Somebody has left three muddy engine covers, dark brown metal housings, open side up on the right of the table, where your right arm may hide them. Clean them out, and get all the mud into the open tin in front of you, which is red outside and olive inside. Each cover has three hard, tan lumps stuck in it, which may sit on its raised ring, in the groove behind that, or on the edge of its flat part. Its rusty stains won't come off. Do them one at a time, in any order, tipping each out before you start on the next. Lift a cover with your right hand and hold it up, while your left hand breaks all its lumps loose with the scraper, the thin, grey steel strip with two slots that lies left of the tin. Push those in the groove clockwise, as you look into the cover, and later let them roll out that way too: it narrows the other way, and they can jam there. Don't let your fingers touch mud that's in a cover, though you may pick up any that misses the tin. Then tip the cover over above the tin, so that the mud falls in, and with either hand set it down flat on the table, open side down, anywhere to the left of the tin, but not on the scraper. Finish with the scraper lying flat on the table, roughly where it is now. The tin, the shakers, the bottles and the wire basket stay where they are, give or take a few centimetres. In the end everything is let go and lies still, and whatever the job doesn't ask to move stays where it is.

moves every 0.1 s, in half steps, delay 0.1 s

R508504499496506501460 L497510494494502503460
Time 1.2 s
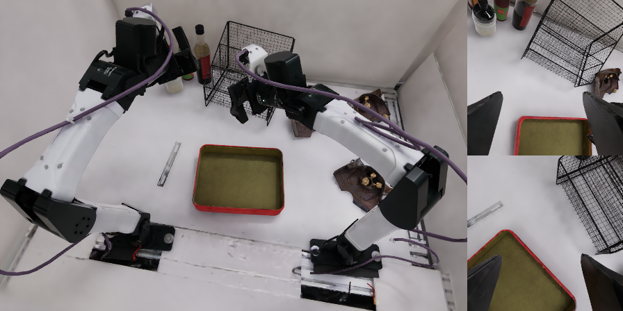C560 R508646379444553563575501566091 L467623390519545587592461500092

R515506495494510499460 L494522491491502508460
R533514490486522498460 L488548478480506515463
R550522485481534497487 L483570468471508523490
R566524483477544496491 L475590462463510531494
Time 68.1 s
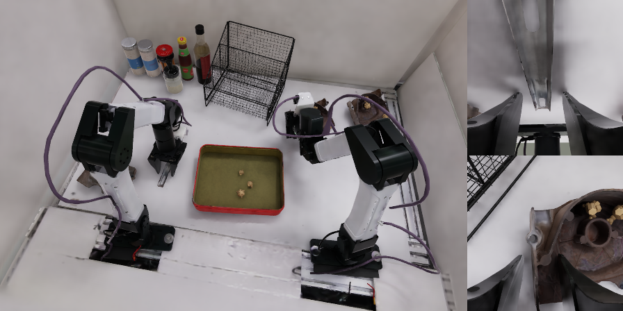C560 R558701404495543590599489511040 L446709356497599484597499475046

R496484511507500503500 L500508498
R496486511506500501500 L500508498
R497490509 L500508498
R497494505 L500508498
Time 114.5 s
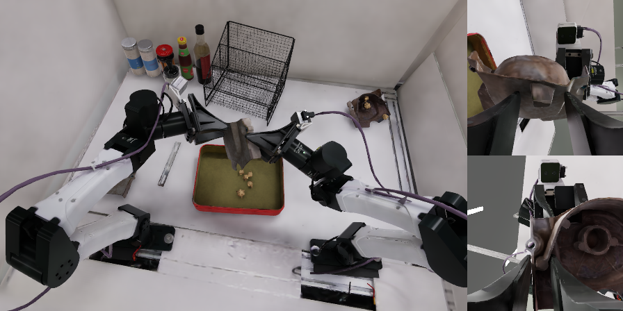C560 R509635344419479555489597521023 L496641354593514535523406475050

hold
hold
hold
L500502500500500500460
L500502500500500500460
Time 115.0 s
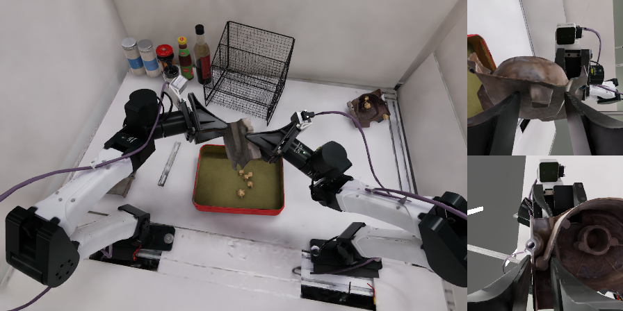C560 R509635344419479555489597521023 L496641354593514535524406475045

L500502500500500500462
L498500498500500500477
L498500498500500500477
L498500498500500500477
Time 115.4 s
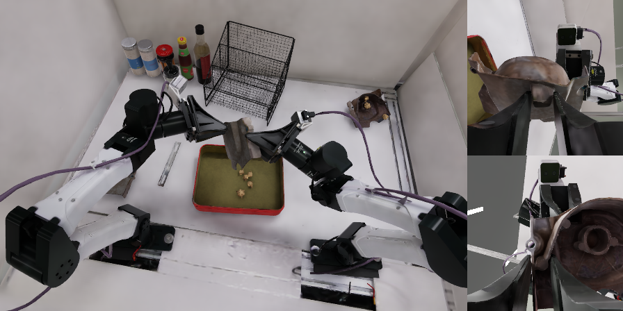C560 R509634344419478555488597521023 L495641355592514536524406475025

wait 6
R500502500498500500518
R500502500498500500518
R500502500498500500517
R498512502
R498514502
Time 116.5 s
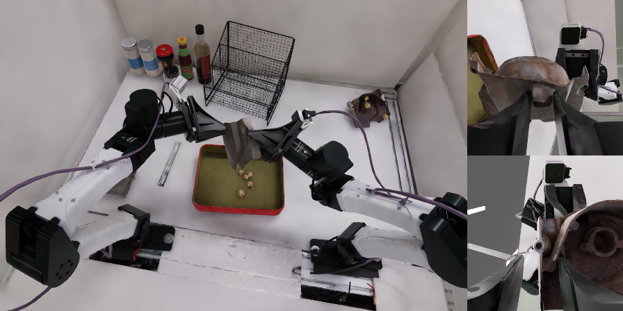C560 R510633344420477555487597522040 L495641355592515536524406475025

R498514502
R498514502
R501514504 L498498498
R503514504 L495498497
R518518509499502494500 L489500496498502502490
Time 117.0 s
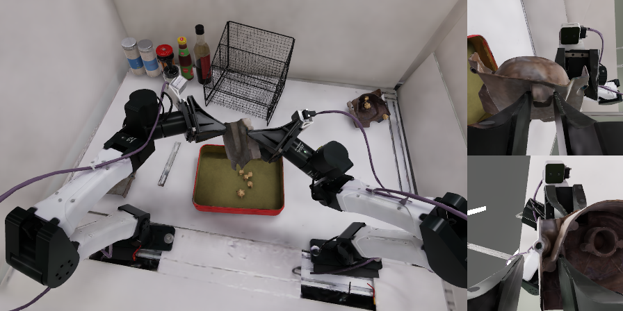C560 R510633344420477555487597522040 L495641354592514536524406475025

R532520511501504492500 L483502495499502504490
R558526519505510483500 L481510497499506516490
R576530520508514476500 L486516498496512527490
R564532509508512476500 L491516497496512527490
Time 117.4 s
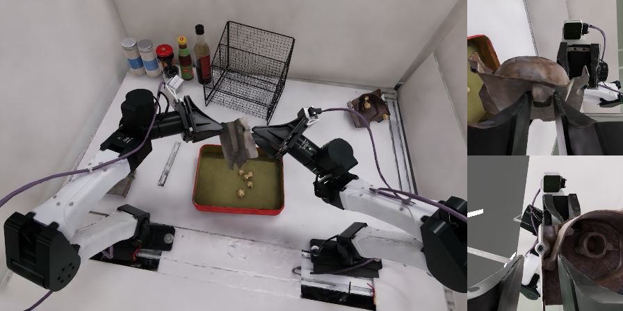C560 R515632347422476558489596525040 L493641355591517537528407475025

R557560511505510467500 L498520500495514531490
R552590520499512456500 L500528502496516535490
R548598522495510456500 L503526504496514535490
R556596529497514456500 L495528509498512537490
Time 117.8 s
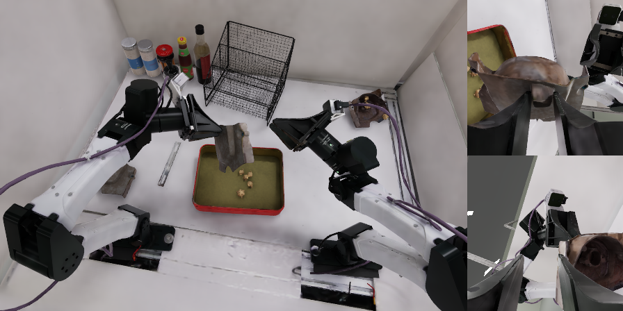C560 R527629351428475564500593536040 L492644356589532532541412475025

R551598528496512454500 L489534508499512541490
R545600529495510456500 L489530506498510537490
R552598534495512456500 L466530518500506538490
R554592533497510456500 L447530525503504540490
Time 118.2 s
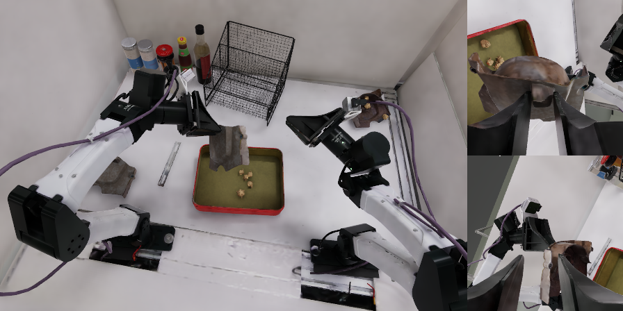C560 R537635357432483571519590539040 L491648358583548529555421474025

R552588534495510458500 L438526529504502538490
R550584534495508460500 L427524537506500535490
R546574531498506462500 L421524536506500535490
R550566534500508462500 L417524534504500536490
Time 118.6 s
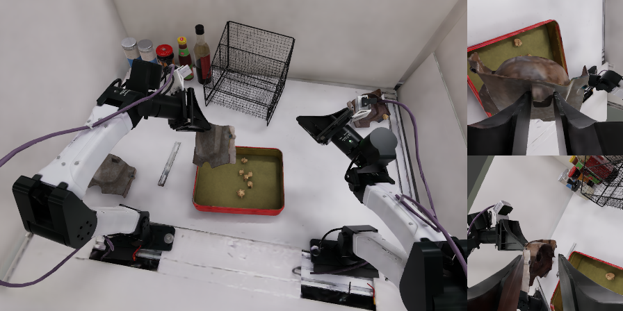C560 R546643363437493578537585538040 L482652364573561532568432472025

R537550524499504470500 L436518527503502528490
R539544526501504469500 L435518525501504528490
R543544529501504467500 L433520525499506531490
R555550537500508464500 L421520536497504533490
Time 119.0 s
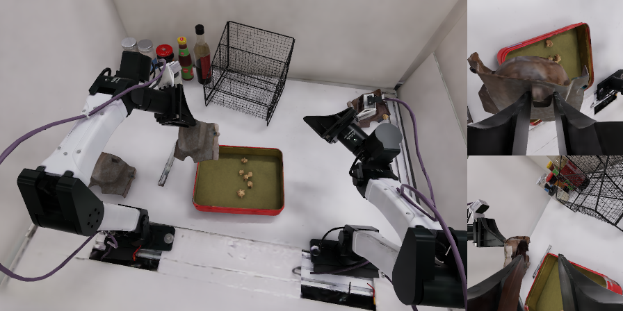C560 R554648368442499581550578537040 L472655369563570535578444472025

R543544527499504470500 L434516529498504527490
R541546528499504470500 L433518525494506527490
R545548529499504468500 L431520524493508530490
R557552537498506464500 L422518531493508532490
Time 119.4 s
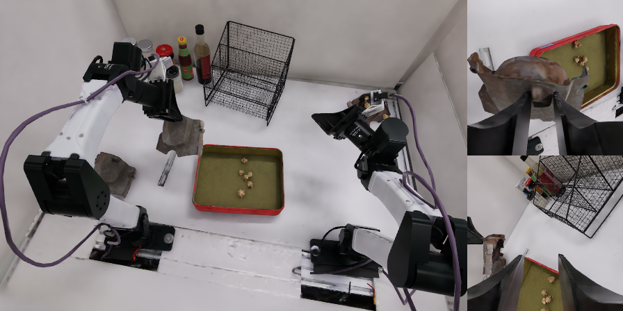C560 R562652374448504585563569535040 L461657375552577536585456471025

R545544529497504470500 L433518525492508528490
R545546529497502470500 L432520520491508528490
R547548529497502468500 L430520520487510529490
R559552537496504466500 L419520526485512531490
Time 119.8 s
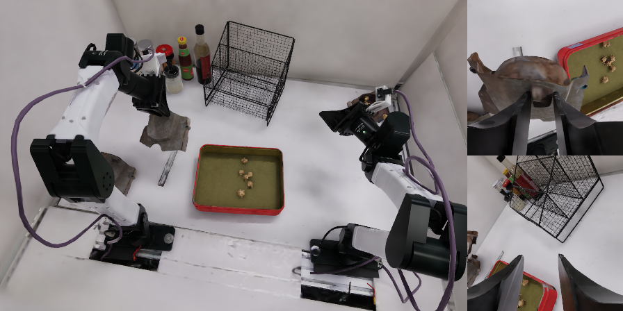C560 R570656380454509588574559533040 L451659381542584535590468470025

R547546529495502470500 L431520522486510527490
R547546529493502471500 L430524516484512527490
R552548532495502468500 L429524512482512527490
R564552540494506465500 L418520520481514530490
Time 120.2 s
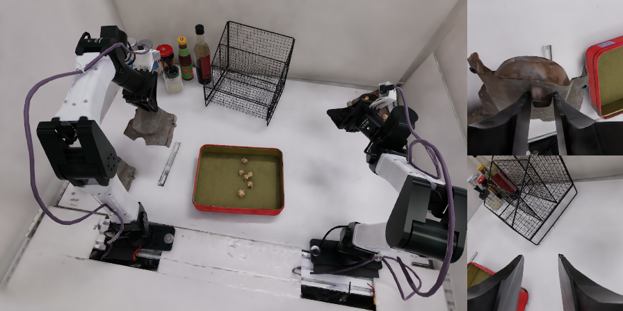C560 R579661386459515590582548530040 L441662388531590531592479468025

R552550530491504471500 L430520516482510525490
R553552528491504471500 L431526512478512524490
R558550531491504469500 L434530505474516525490
R572556541490506465500 L426532508470518527490
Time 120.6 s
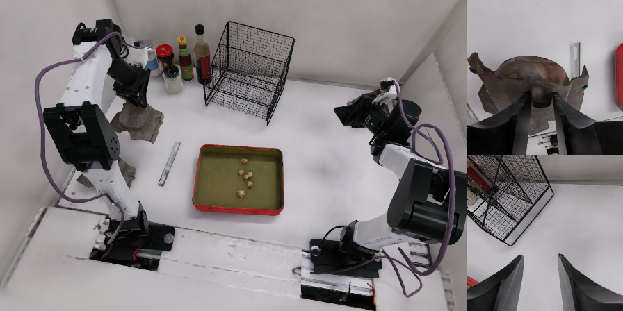C560 R587665392464520591589536527040 L431664394522594527593489464025

R558552531489506471500 L438530502473514523490
R556552529489504471500 L452544490473514521490
R558552529489504471500 L464552480471514519490
R569554539488504467500 L468560481471514519490
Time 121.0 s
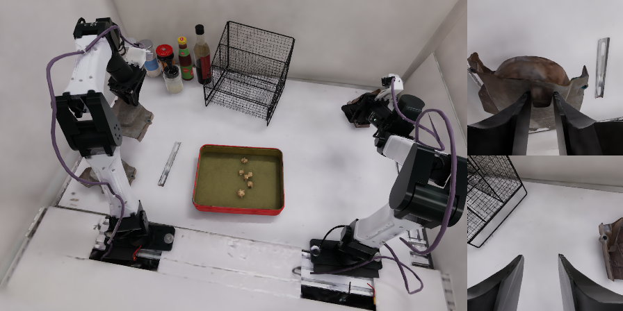C560 R597670399471525592595523523040 L422669399513597519591496459025

R560552528487504474500 L473556482472512517490
R557558527485502474500 L481564481476510514490
R555560525485502472500 L486566478482508511490
R560562530485502470500 L490572477483506509490
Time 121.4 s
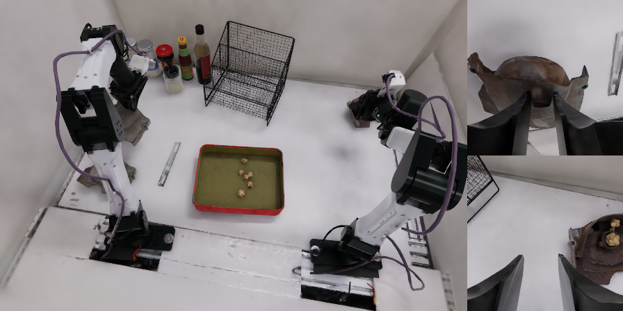C560 R606674405478530593597510520040 L419677399508599512590498456025

R550558520486500476500 L492562479485506507490
R538558512486500478500 L493550485489504506490
R529556505487500482500 L496546488491504506490
R523554504487500484500 L497548484489504506490
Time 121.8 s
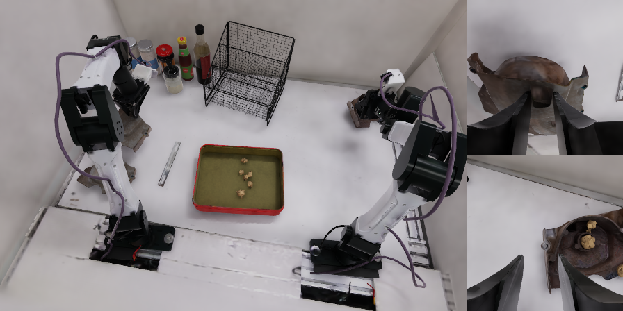C560 R614680410484535593598498517040 L419684399507599510589498455025

R519550503487498486500 L497546480488504504490
R512542502490498488500 L499538480488504504490
R508534499490498491500 L499536480488504504490
R503532495491498493500 L499532480488502504490
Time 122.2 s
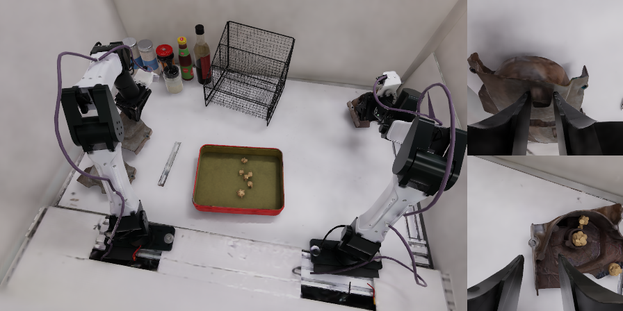C560 R617685412488538592598492516040 L418689399506599510589499455025

R499530496491496495500 L498532478487502504490
R497528496491496497500 L500532476487502504490
R495526495492496499500 L500530476487502504490
R495522495494496499500 L500530474485502505490
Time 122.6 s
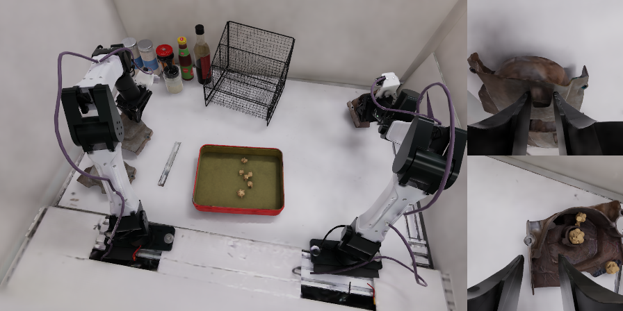C560 R618686412489539591598490516040 L418691399506599511589499455025

R493520495494496499500 L500524474485502505490
R493520495494496499500 L500522476485502505490
R493520495494496501500 L500522474484502503490
R495518495494496501500 L501522471484502503490
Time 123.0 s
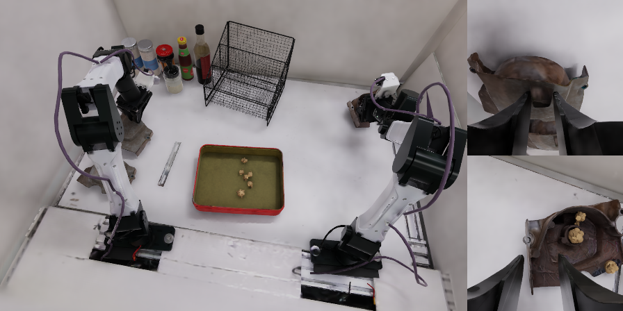C560 R618687412489539591598489516040 L418692400506599512589500455025

R495516495494496501500 L501522471484502503490
R493510495 L501522471484502503490
R493506497 L502518473484502503490
R494502499 L503512479488502502490
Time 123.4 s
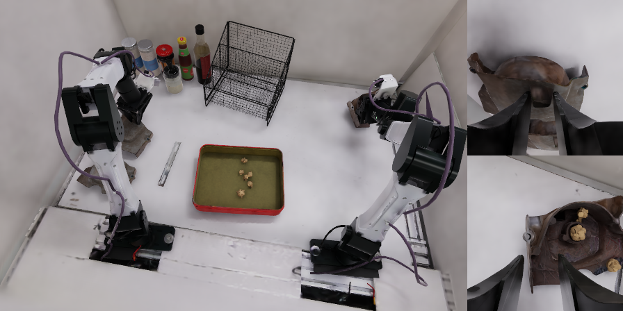C560 R618689411489541590598489517040 L418694399505599510589500455025

R496500499 L501506484490502502490
L502500488494502501490
L500498490
R498496502 L499498494
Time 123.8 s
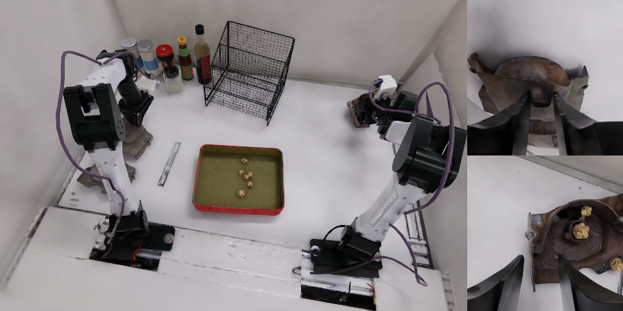C560 R618689411488542590598490518040 L418695397504600506589499454025

R500496502
hold
hold
hold
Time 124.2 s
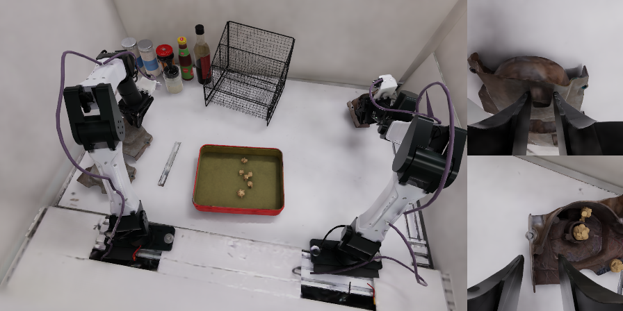C560 R618689411488542590598490518040 L418695396504600505588498453025

hold
L500498502502500500527
L500498502502500500527
L500498502502500500525
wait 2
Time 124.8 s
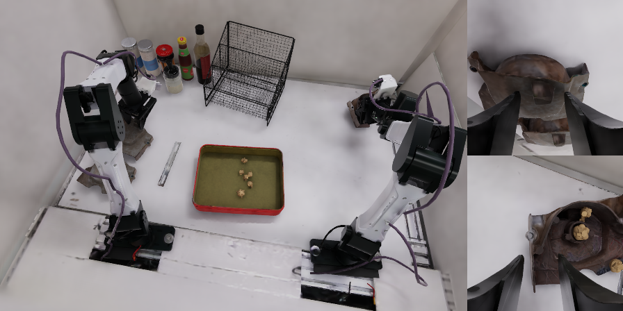C560 R618689411488542590598490518040 L418695396504600505588499453050

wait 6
L500484500
L500472500
L503440495498498498494
L505410495498496500494
L521402480496492501500
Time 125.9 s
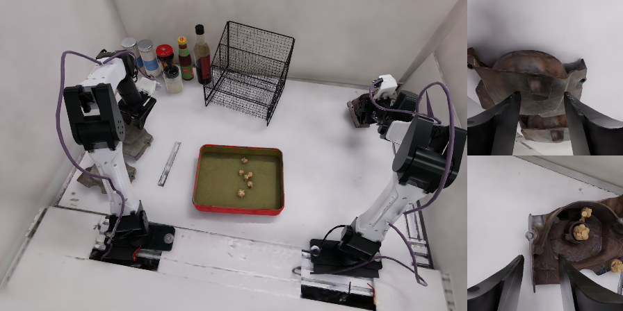C560 R618689411488542590598490518040 L418693395504600503588498453047

L537418453492488499500
L540446438488486500500
L547466429486484500500
L548484421486482502500
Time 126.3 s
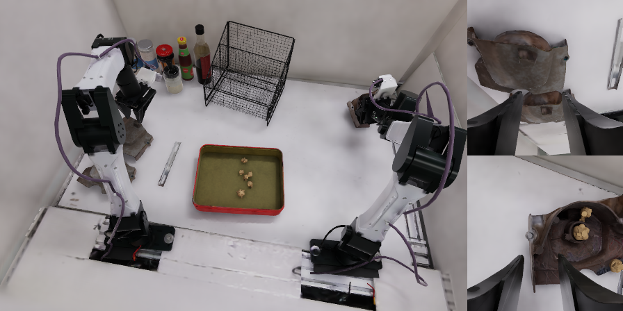C560 R618689411488542590598490518040 L422681392504600502589497455045

L552496414484482503500
L542496434488484504500
L539498441491484506500
L539504441491482508500
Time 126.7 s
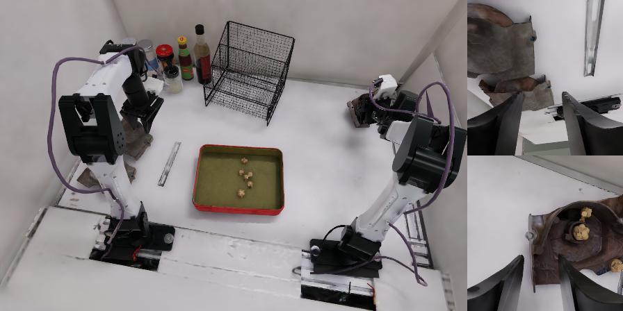C560 R618689411488542590598490518040 L430680380505600496591494459045

L545512428489480508500
L536508449493484507500
L533518456497482507500
L530530462497482509500
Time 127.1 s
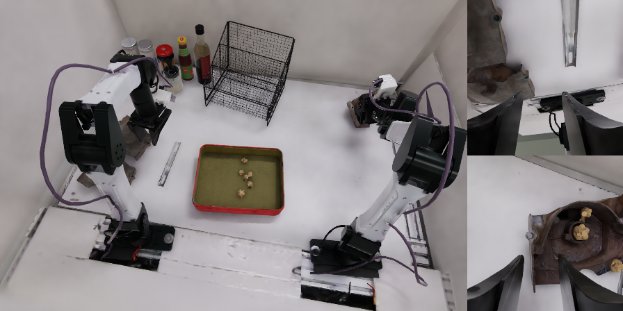C560 R618689411488542590598490518040 L437681369503599489593493464045

L531542454495482509500
L531538466497484509500
L523532480501484508500
L517528491503486508500
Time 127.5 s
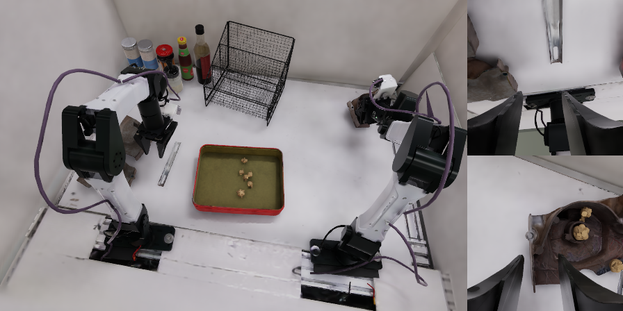C560 R618689411488542590598490518040 L442686360501599484595494468045

L513526494503486508500
L512524496503490508500
L510520498503490508500
L508516499503492506500
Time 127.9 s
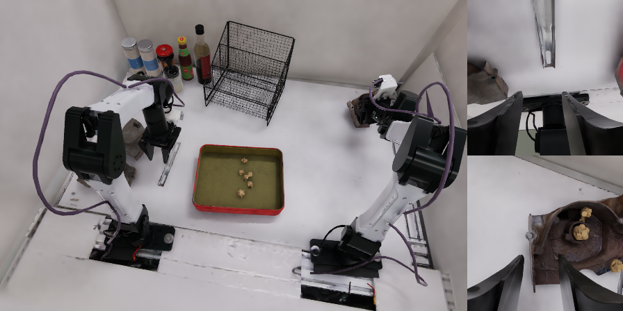C560 R618689411488542590598490518040 L445690358500599483596495472045

L506516499503492506500
L504512501503492506500
L504512501503494506500
L504510501503494506500
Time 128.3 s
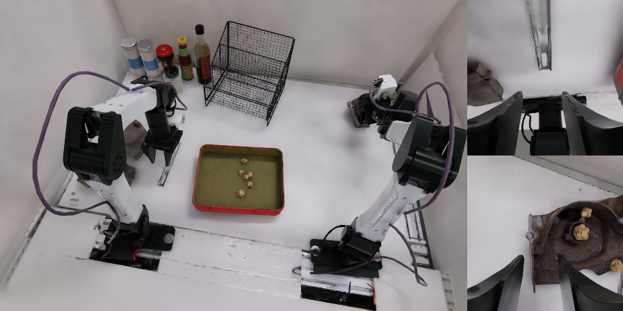C560 R618689411488542590598490518040 L446692356499598483596496473045

L502510502503494506500
L501506504503494504500
L499504506505496503500
L499502506505496503500
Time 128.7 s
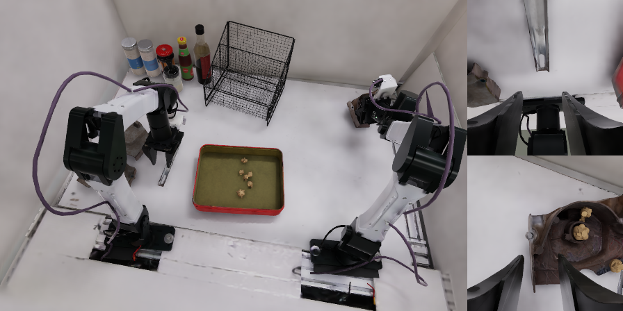C560 R618689411488542590598490518040 L446693356499598483597497474045

L497502507503496504500
L497502507503496504500
L499502506
L499502504
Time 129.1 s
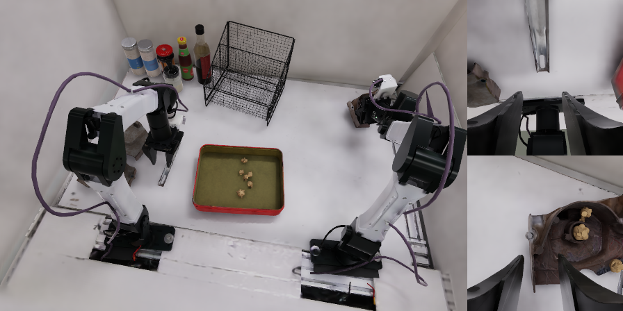C560 R618689411488542590598490518040 L446693356499599484597497475045

L499502504
hold
hold
hold
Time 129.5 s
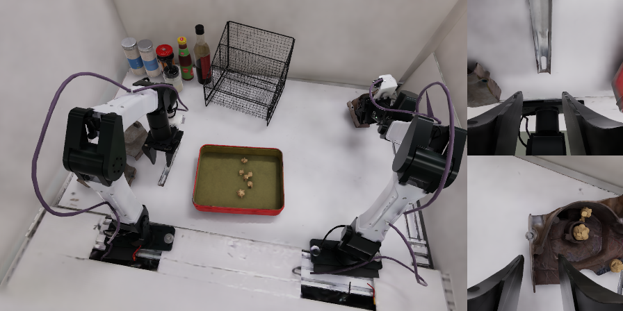C560 R618689411488542590598490518040 L446693357498599485597499476045

hold
R495508507 L502514502
R492514512504500499500 L502528502
R491526518 L504550501
R491536520 L504566497
R489538518 L504564499
R489538516 L503556504
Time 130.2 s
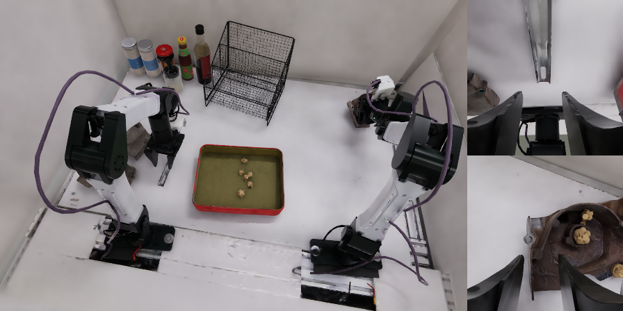C560 R617692413488541591598489518040 L446699356498599484597499476045

R490532516 L503544506
R492530515 L503538504
R494522511 L502530500
R495516509 L502528498
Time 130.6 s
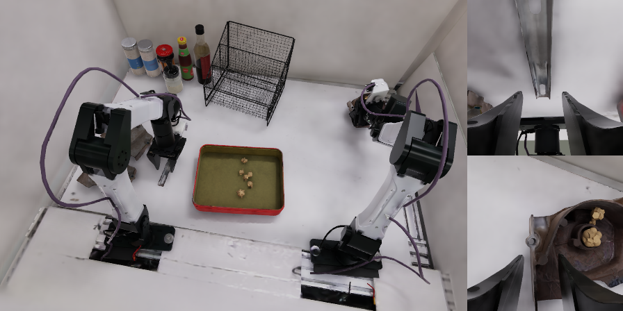C560 R616697415487541590598489519040 L447704357498599485597499476045

R497510509 L499526496
R495510509 L499528492
R495514507 L499528492
R495512507 L499526492
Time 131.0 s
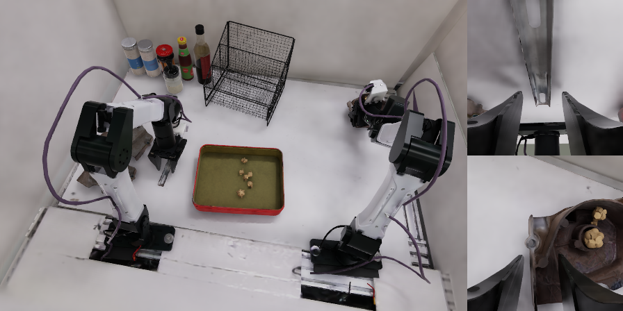C560 R616698415488540591598488518040 L447707358498599486597499476045

R495508505 L499524494
R497506505 L499518494
R497504505 L499514492
R497504505 L498512490
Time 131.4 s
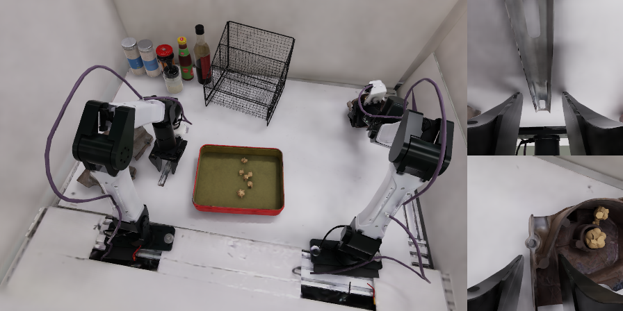C560 R616698415488540591598488518040 L447709358498599486597499476045

R496506503 L498512490
R496504503 L498510490
L498510488494498501500
L498510488494498501500
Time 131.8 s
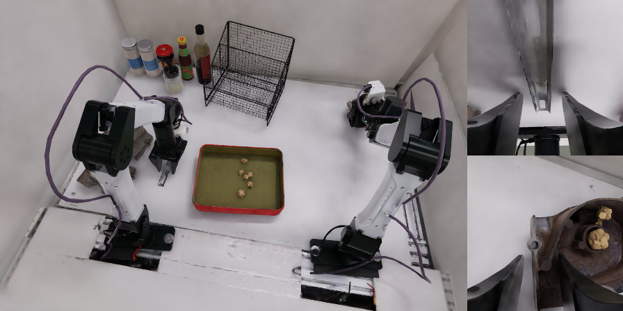C560 R615699416488540591598489518040 L447709358498599486597499476045

L498510488494498501500
L498510488
L498510488
L498510488
L498510488
L498510488
R502500500500500500460 L498510488494500501460
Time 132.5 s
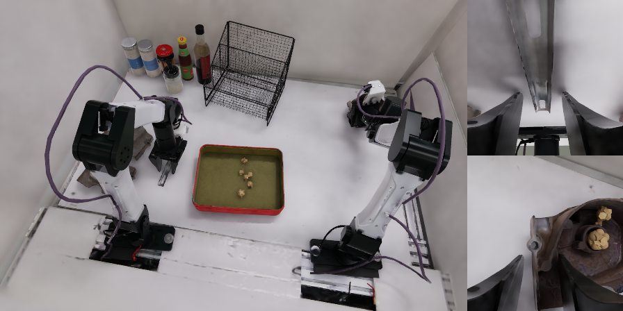C560 R615699416488540591598489518040 L447709358498599486597499476045

R500500500500500500460 L498510488494500501460
R500500500500500500474 L498510490496500501468
R500500500502498500477 L499510494496500501480
R500500500502498500477 L499510494496500501480
